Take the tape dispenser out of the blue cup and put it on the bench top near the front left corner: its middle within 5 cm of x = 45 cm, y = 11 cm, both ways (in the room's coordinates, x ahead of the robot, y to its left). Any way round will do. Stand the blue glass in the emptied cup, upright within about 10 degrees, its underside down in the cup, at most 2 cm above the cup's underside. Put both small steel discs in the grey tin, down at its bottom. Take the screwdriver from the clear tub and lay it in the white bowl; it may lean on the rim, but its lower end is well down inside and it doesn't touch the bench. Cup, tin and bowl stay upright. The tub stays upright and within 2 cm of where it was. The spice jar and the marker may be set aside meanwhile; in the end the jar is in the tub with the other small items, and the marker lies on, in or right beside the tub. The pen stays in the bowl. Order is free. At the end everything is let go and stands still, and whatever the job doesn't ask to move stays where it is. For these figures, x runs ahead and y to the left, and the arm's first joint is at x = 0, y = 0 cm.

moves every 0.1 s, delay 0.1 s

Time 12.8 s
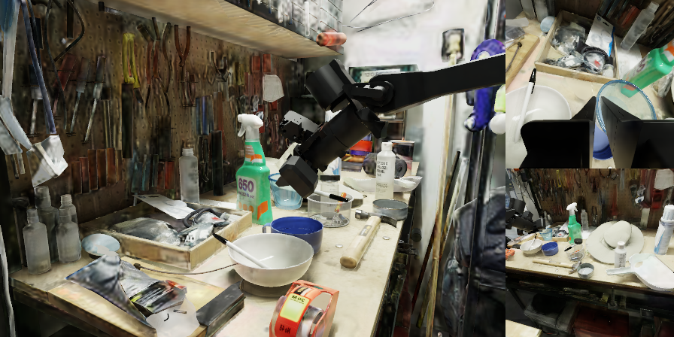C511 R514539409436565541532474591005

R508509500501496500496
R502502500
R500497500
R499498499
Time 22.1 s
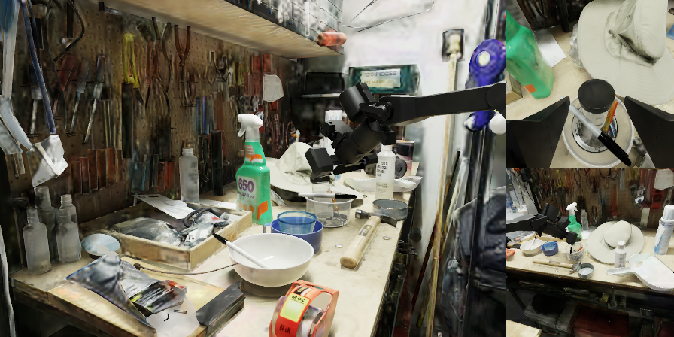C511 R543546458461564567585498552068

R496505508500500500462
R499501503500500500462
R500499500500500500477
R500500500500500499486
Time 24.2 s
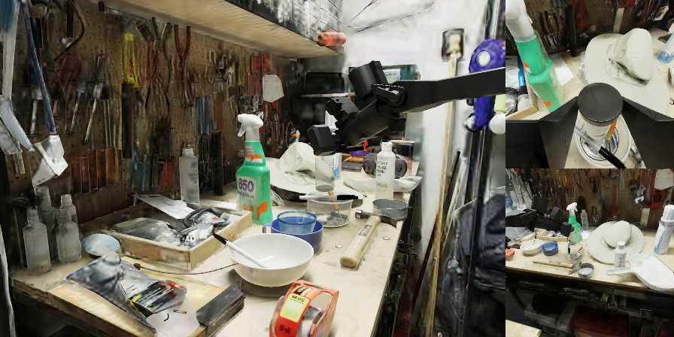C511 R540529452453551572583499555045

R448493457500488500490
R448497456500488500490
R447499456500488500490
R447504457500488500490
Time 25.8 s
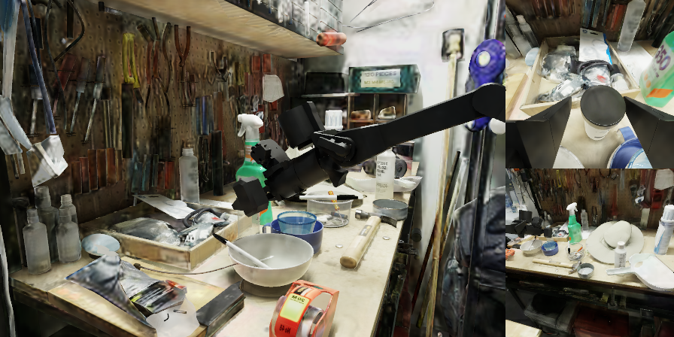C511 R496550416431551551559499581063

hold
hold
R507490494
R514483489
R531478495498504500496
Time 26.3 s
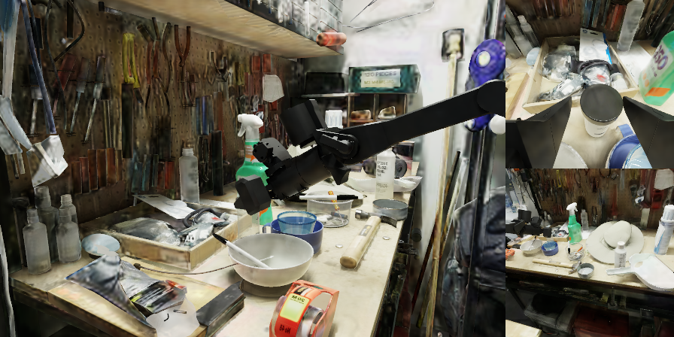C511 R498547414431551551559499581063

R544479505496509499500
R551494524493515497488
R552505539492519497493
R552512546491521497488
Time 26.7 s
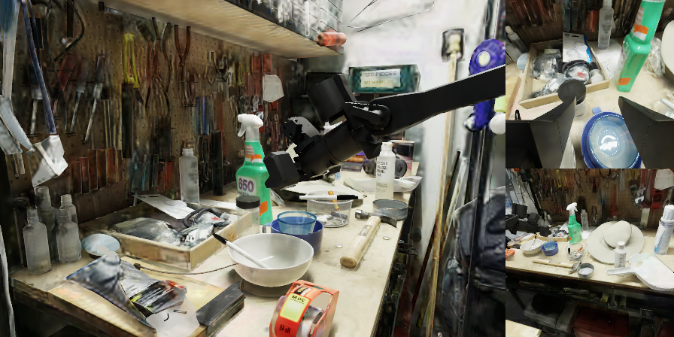C511 R514541419440555558570502571049

R552512547491521497495
R551511545492520497487
R552511545492520497494
R550509543492520497488
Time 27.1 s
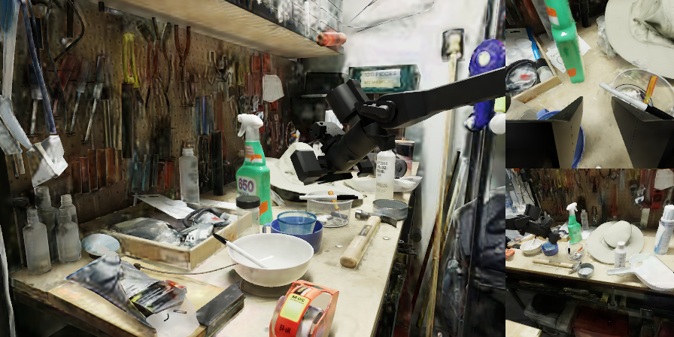C511 R536545438460564566588505548030

R546509540492518498500
R533507529494513498493
R523506520496509498500
R510503509498505499500
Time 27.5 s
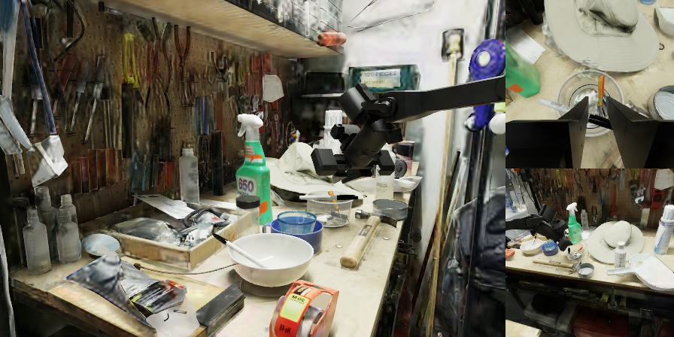C511 R553548451478572566596505526019

R504501503
hold
hold
hold
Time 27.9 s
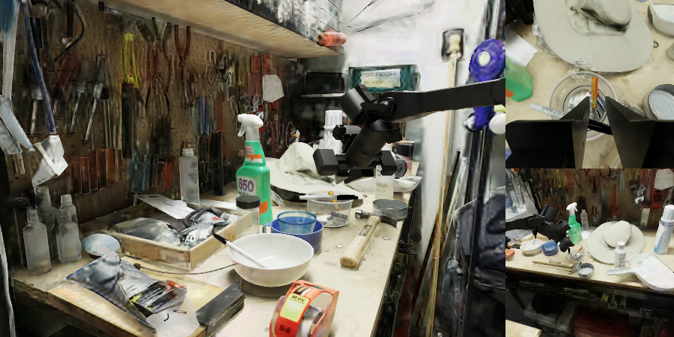C511 R554549453480572566597505523019

hold
R498509507500499500500
R495518513500498501500
R494525519499498501500
R493526520499498501500
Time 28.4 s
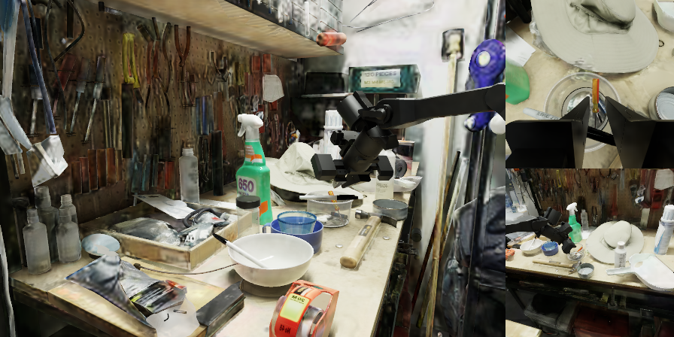C511 R553553456479572566597506524019

R495518516
R495513511
R497506506
R499501502
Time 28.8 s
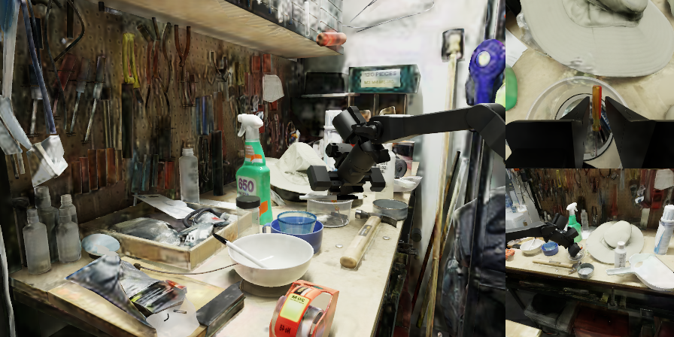C511 R551560462477573565596507525019

R500500500500499500482
R500501500500499500482
R500501500500500500492
R500501500500500500493
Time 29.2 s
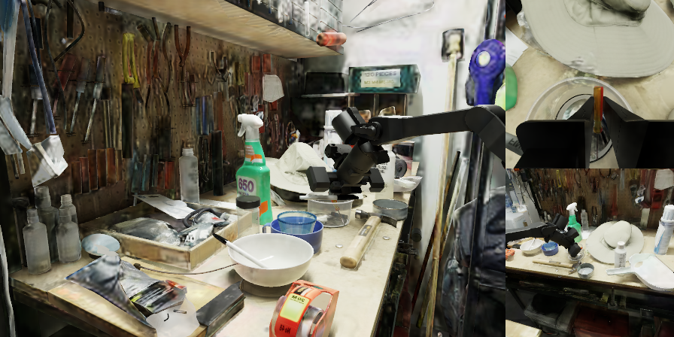C511 R551560462477573565596507526008

R500501500500500500493
hold
R499489502503500502493
R499476505506500504493
R499461508511500506493
R499451510514500507493
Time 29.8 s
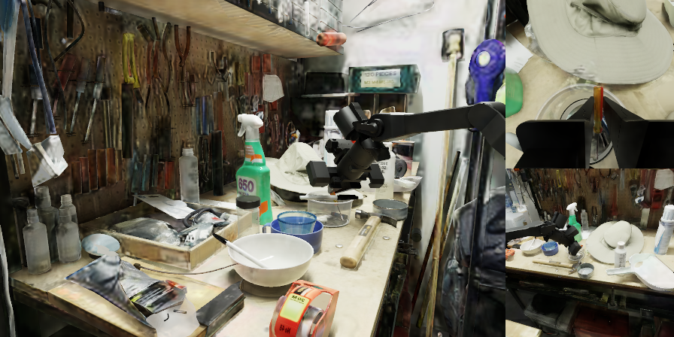C511 R551555463475568569596509526008

R494447498512498507493
R490445486509496505493
R480451469505492503493
R474457459503490501493
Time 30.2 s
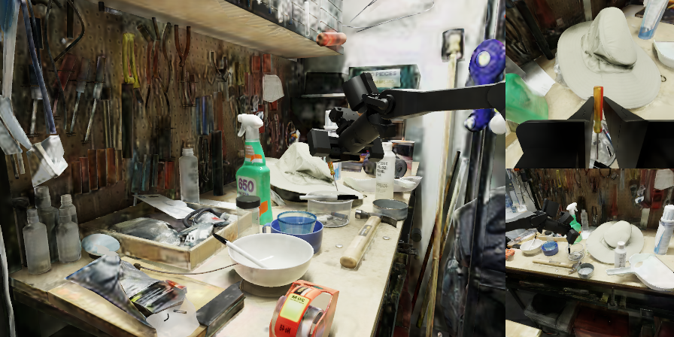C511 R547534462467555577594513531008

R468470451500488500493
R466481447498487498493
R464492445496486497493
R464497444495486497493
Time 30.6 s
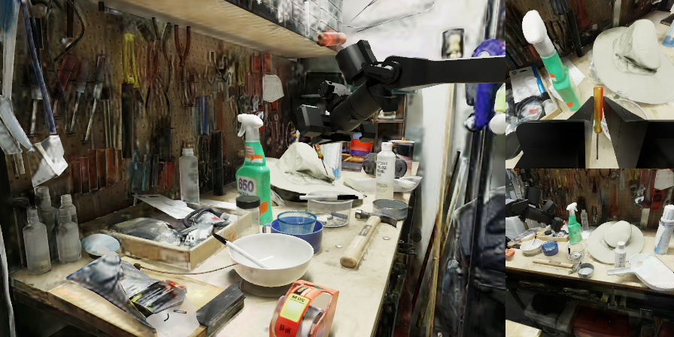C511 R534523443455556570588513547008

R463500444495485497493
R464500444495485497493
R464507445494486495493
R464513446494486494493
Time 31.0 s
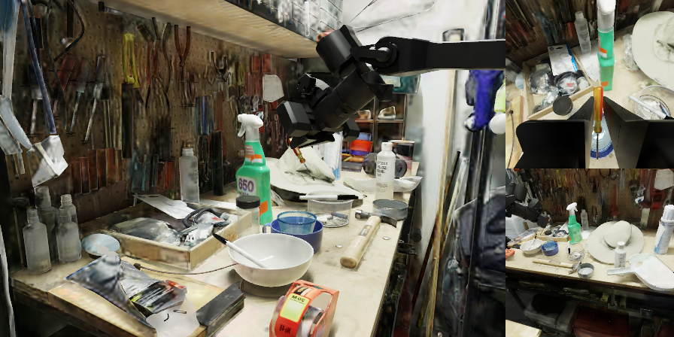C511 R519523420445563555577513562008

R467526451492488493493
R470537455491489491493
R476543464491491490493
R480543470492492490493
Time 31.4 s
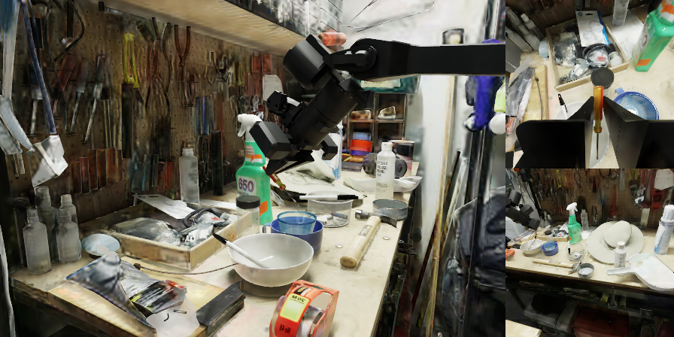C511 R507534401445574538567513573008

R486533480494495493493
R490523486495496495493
R495509494498498498493
R499503499
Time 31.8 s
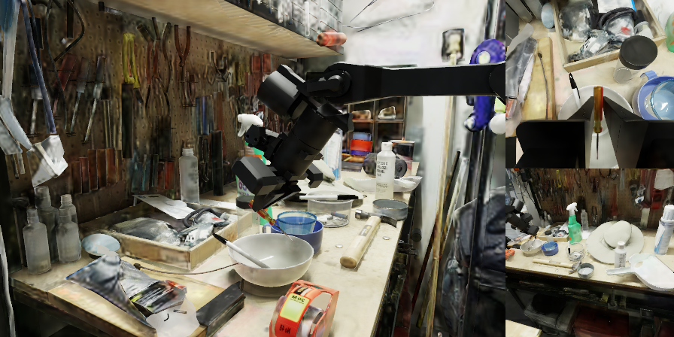C511 R502547392450582527563513577008

hold
hold
hold
hold
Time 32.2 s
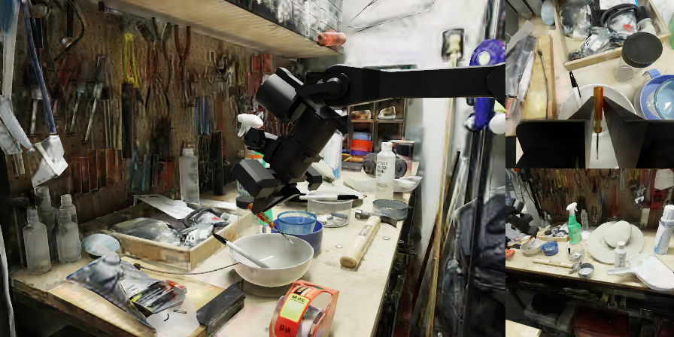C511 R502547392450582527563513577008

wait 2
R502500502497507501493
R505502504495514501493
R509504508491525503493
R511507512489531504493
R508525509490522499493
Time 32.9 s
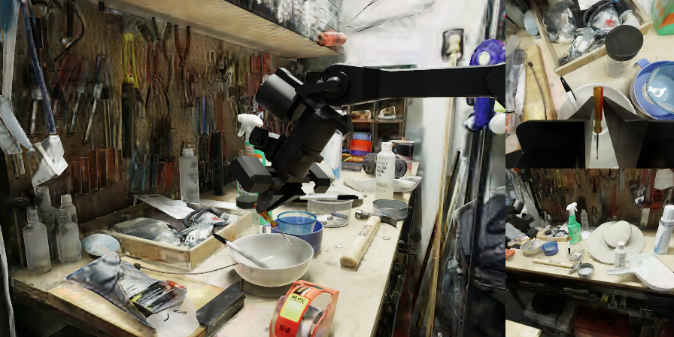C511 R504548394456584532579520558008

R504541504492510493493
R501539501496503494493
R500528501499501498493
R499513501500500500514
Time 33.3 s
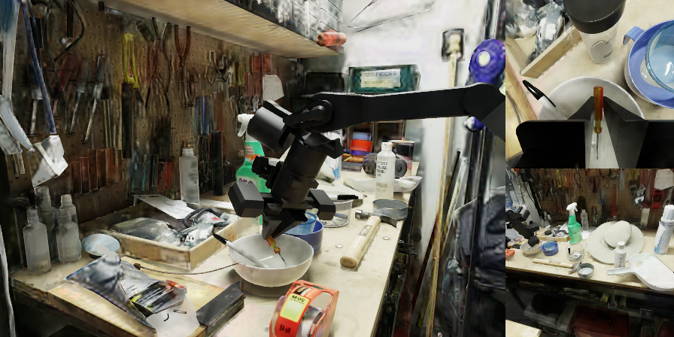C511 R507561395466589531588519544008

R500504501500500500513
R500499500500500500512
hold
hold
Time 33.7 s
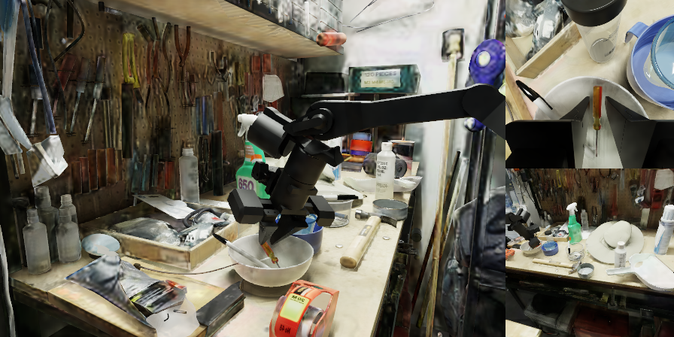C511 R507563396466588531588519543019

hold
R503488497
R506477494
R508462499507496503510
R507452504514491505510
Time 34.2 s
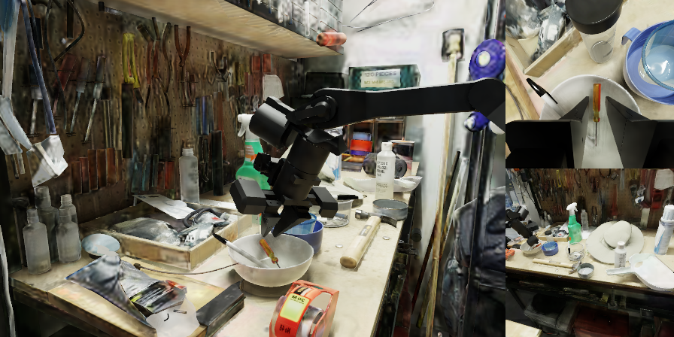C511 R508557395465588532588519544023

R502462516523485508522
R497474524529482510516
R494483526530482510522
R495485524527482509512
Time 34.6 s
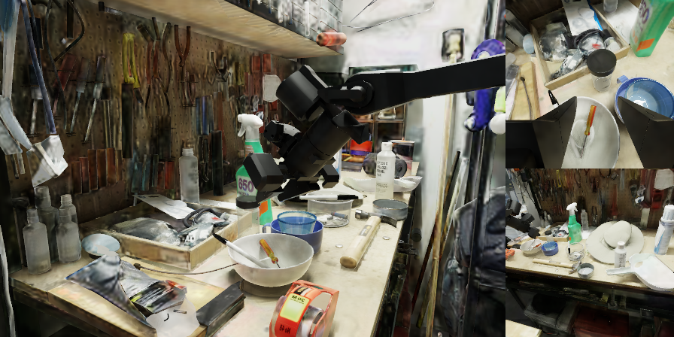C511 R507543402446570548574511567053

R496487517520486507512
R497492511514491505500
R498496505507496503500
R499499501
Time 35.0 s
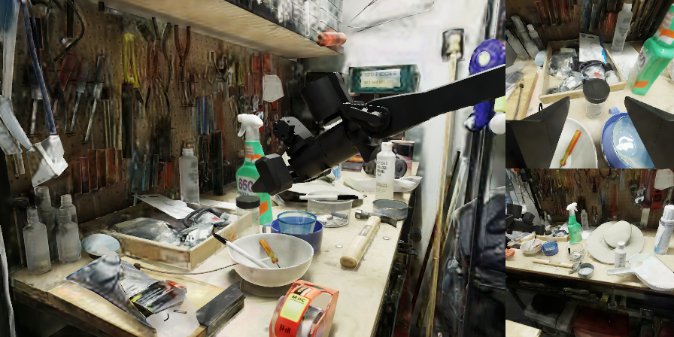C511 R506539409432551552560499580068

hold
hold
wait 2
R496507504
R491515509
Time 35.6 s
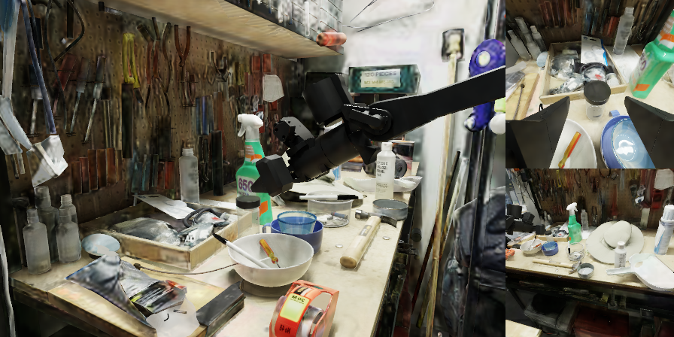C511 R505539409431550552559498581068

R486521515
R482525517499501500500
R483518514
R486511511
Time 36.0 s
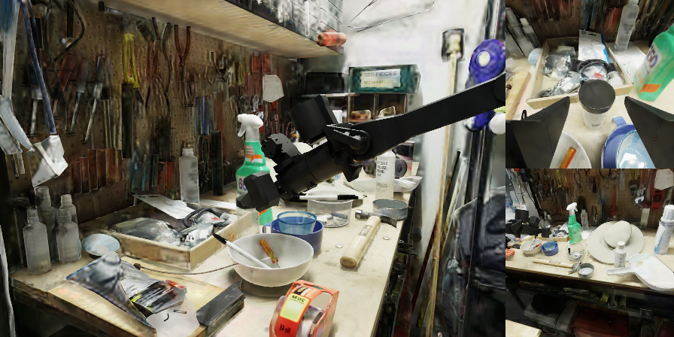C511 R500548414431551552560499580068

R492503507501500500463
R498501503500500500463
R500501501500500499478
R500500500500500500486
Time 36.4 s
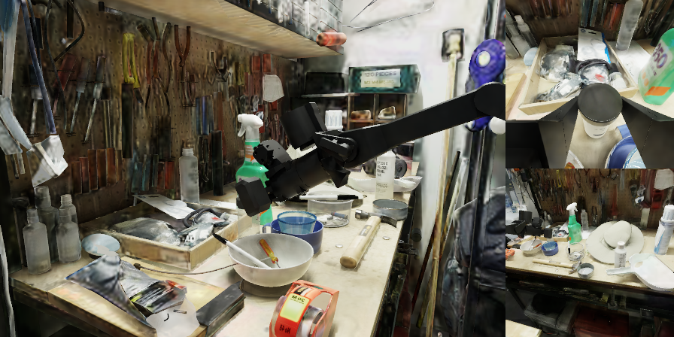C511 R497550416431551552560499580045

R500500500500500500486
R501500500500500500486
hold
hold
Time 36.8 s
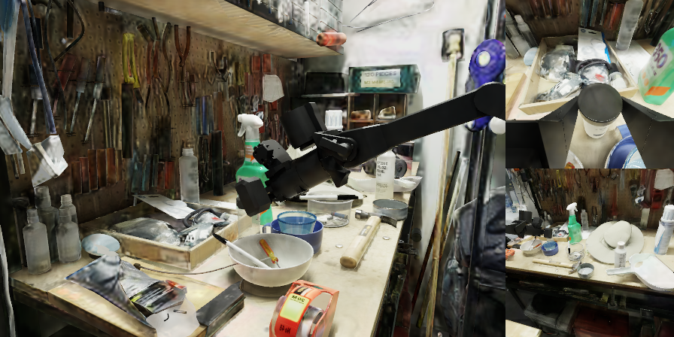C511 R497550416431551552560499580045

R500486500
R500474500
R508455506500502500490
R516445513501504501490
R533455529501508501490
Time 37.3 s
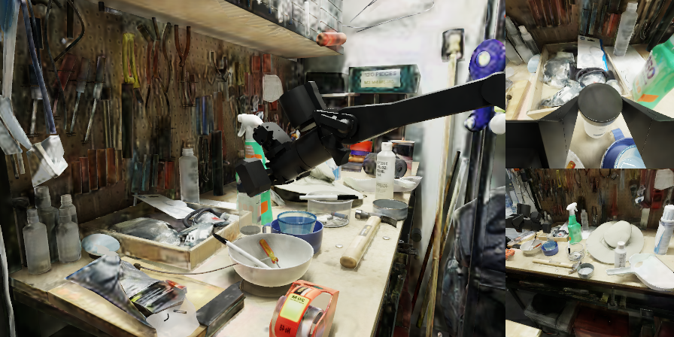C511 R498539418432552552561499579045

R545471540500511500490
R552487548500512500490
R552493548500512500490
R552498548500512500490
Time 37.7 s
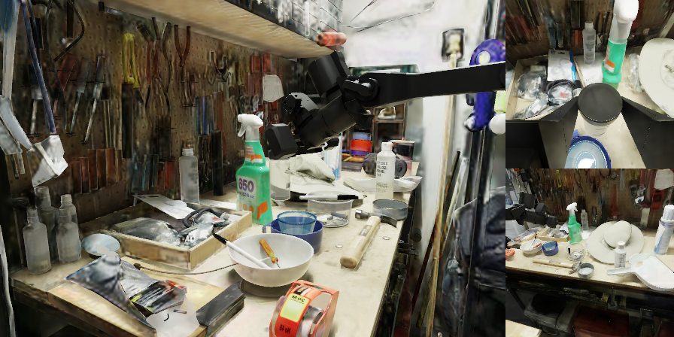C511 R516528434441551562572499569045

R552498548501513500490
R550502548501513500490
R549504546500512501490
R530520530499507499490
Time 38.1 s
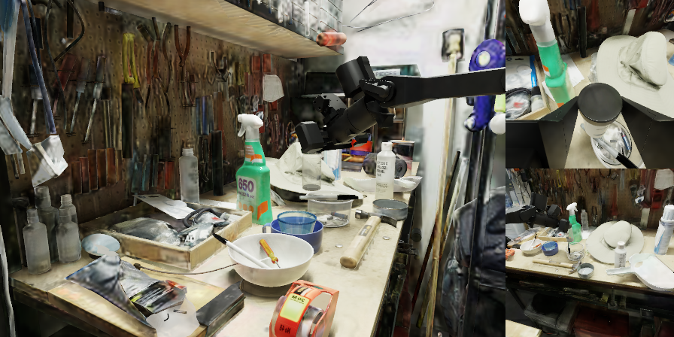C511 R537529453453551572583499556045

R513534516497503498490
R499541507493500494490
R496540506489500491490
R498526503492500494490
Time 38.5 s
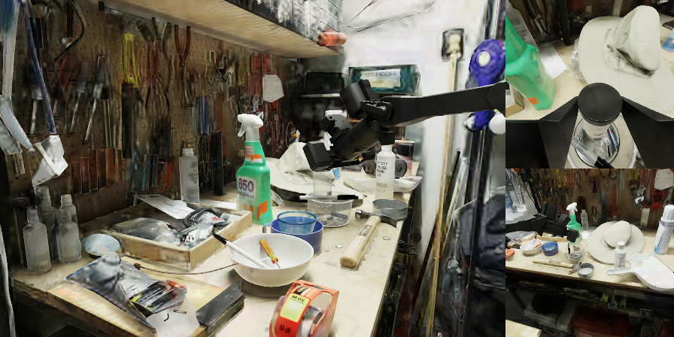C511 R542542460459559570585498552045

R501518501496500497490
R500508500499500500519
R500503500500500500519
R500502500500500500516
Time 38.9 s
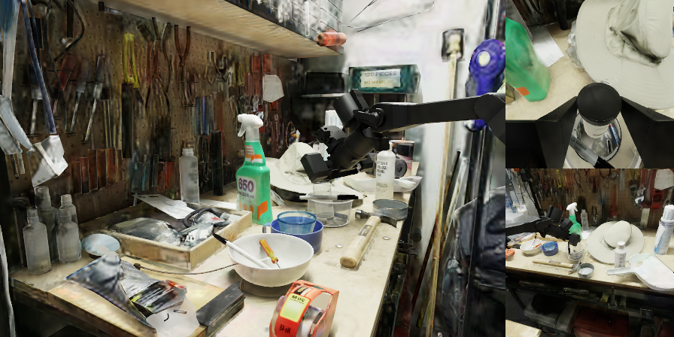C511 R542548460462564567585497552057

hold
hold
hold
R504489492
R508477485
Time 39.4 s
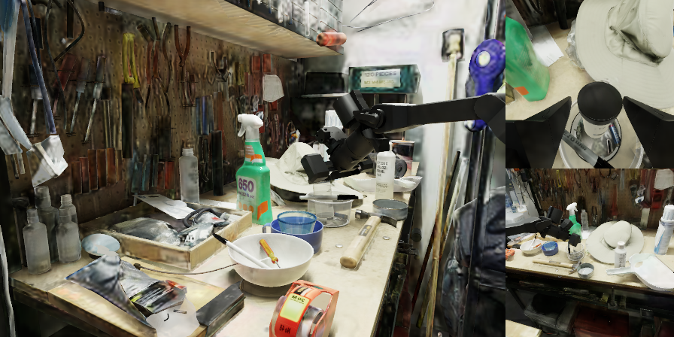C511 R543548459462564566585497552064

R511479466495496495492
R511488450490491490492
R505511439484484483485
R500529436480481478488
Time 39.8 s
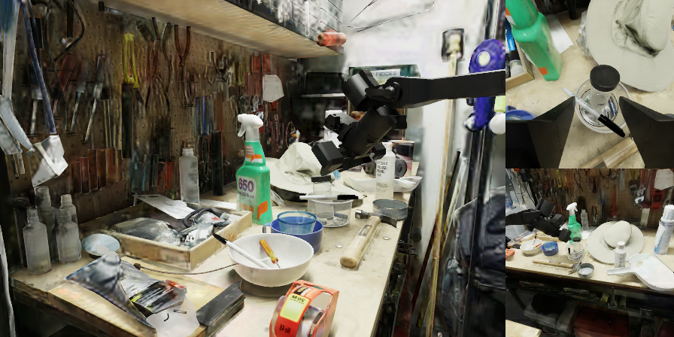C511 R546541445463573557580495559051

R498536437479480477483
R499534441480481479494
R500525457485486485489
R500517470489491490500
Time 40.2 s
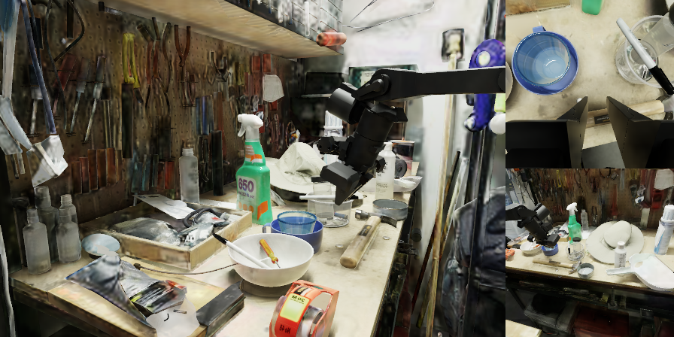C511 R546553420476594525559494580026

R499508486495496495500
R500502495
hold
hold
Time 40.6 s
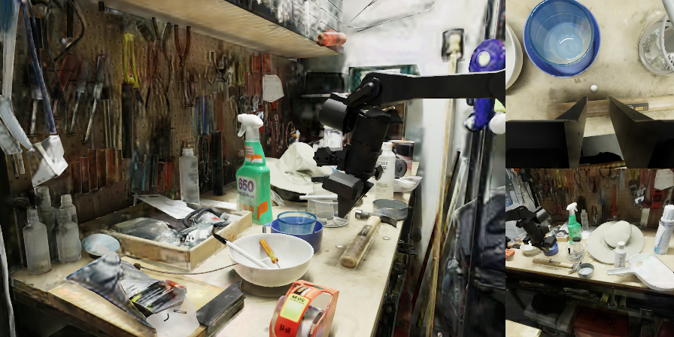C511 R546556414481597517555496584025

hold
hold
R498512502498502499500
R497524503496505498500
R495535504495507496500
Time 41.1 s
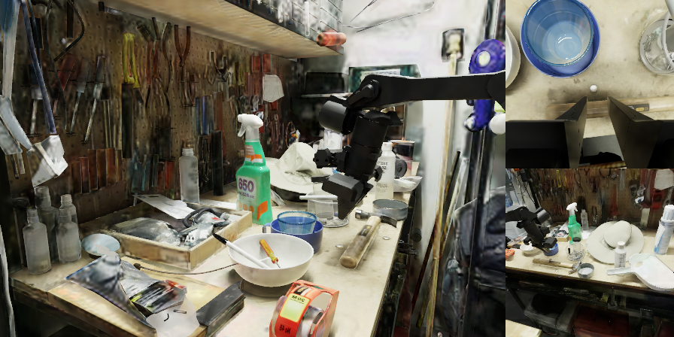C511 R546559415482597516556497583025

R494540504494508496500
R495531503496505497500
R497520503
R499508501500500500483
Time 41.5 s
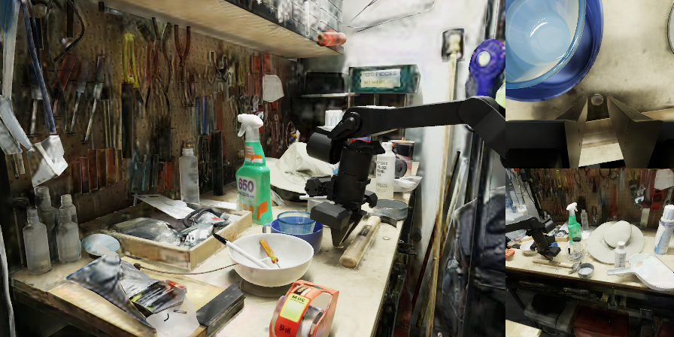C511 R544572416488599511563499578025

R500503500500500500483
R500502501500500500495
R501502501
R501502501
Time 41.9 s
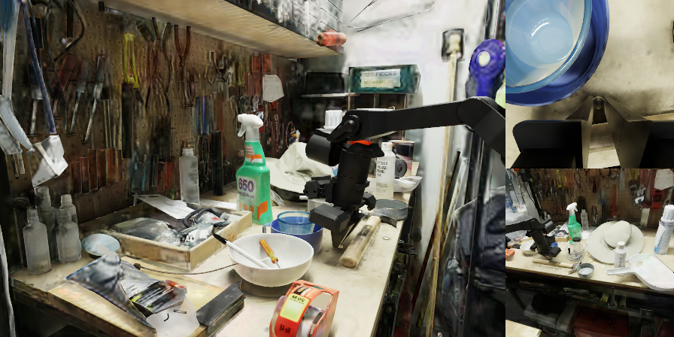C511 R543573415487599511562499578011

R501502501
hold
hold
hold
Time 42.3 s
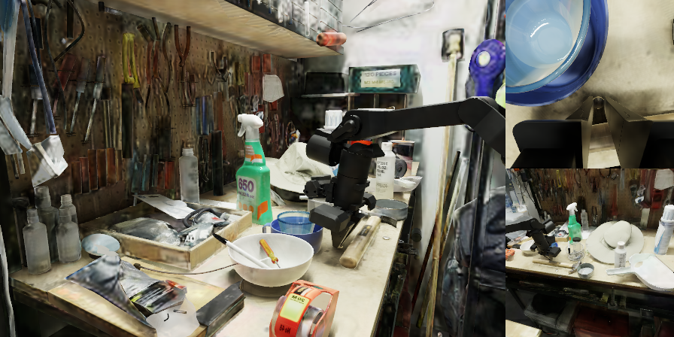C511 R543573415487599511562499578011

R501489501502501501500
R501477501504501503500
R513468514508508506500
R525466524510515507500
R537477537510523507500
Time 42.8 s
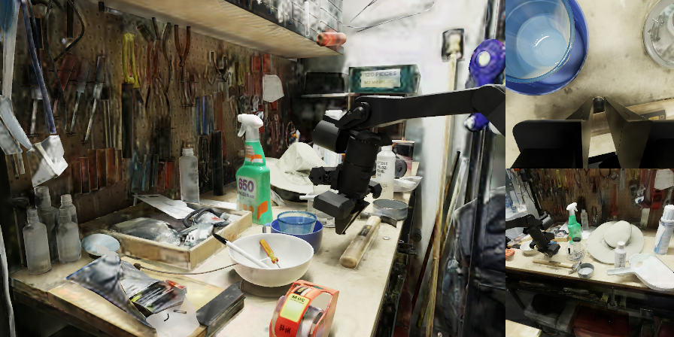C511 R547565419484597519567497574011

R543486544510527506500
R546491546510528506500
R546491547510528506500
R546491546510528506500
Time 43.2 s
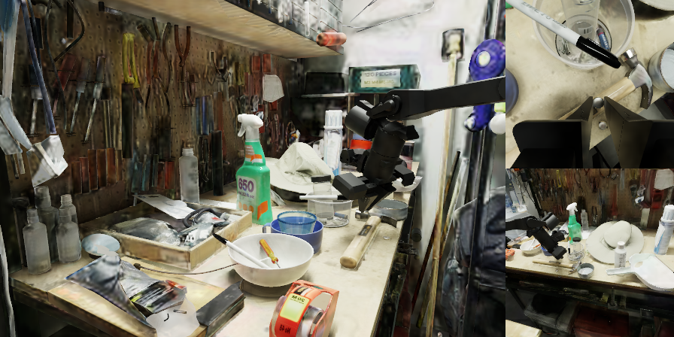C511 R565560437489592538590493543011

R545491546511528507500
R542491542510526506500
R538491539509524505500
R527493528507518504500
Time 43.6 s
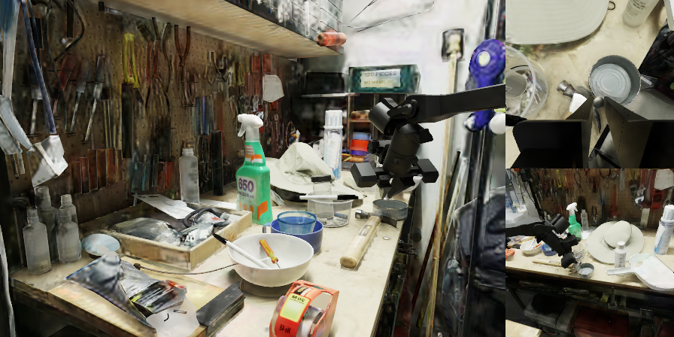C511 R583558454500585553600496506011

R519494520505512503500
R507496509502505502500
R501496503
R498498499
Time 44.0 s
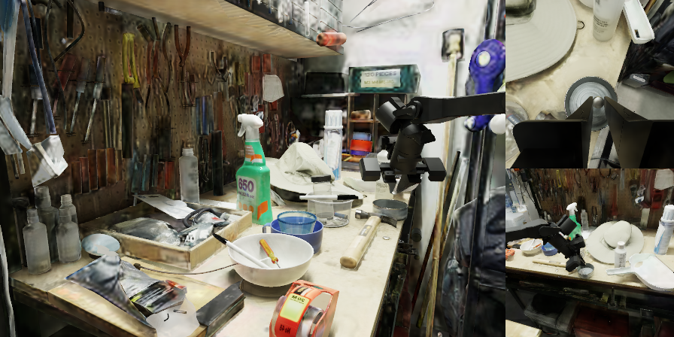C511 R590557461507582557600498491011

R498498499
R498499499
hold
R499498500
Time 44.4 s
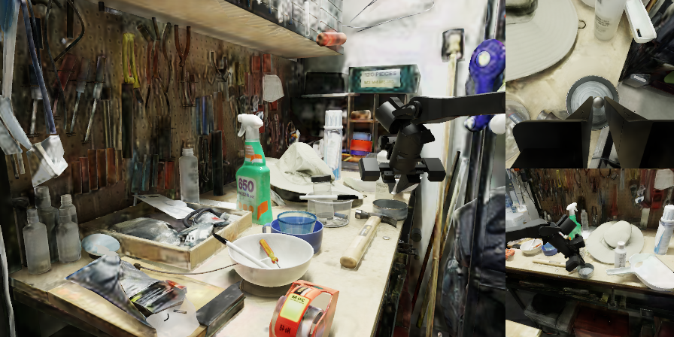C511 R590557461506582557600499491011

hold
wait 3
R500511505
R501520510
R501530513
